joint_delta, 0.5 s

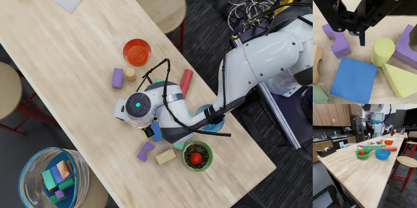R joints -1 19 -7 -101 3 121 -10, 641 -85 110, 0 0 -100, 1 -100 0, 69. Camera 668 71 1243, -9 -17 -98, -88 47 0

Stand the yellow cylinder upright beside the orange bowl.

R500523501488503533501501
